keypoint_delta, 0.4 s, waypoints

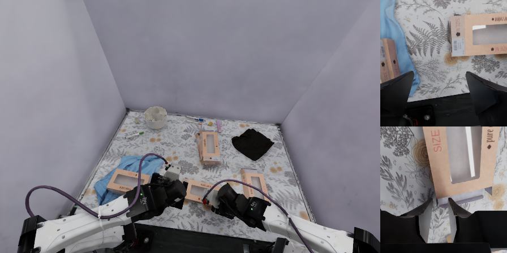R 177 768 184, -34 89 32, 34 -21 92, 26. L -65 676 215, 16 76 63, 96 2 -27, 88. Camera 805, 2 75 66, 100 -3 0

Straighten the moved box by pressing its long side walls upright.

R500501500500498498496502491 L500500500496500502504500499
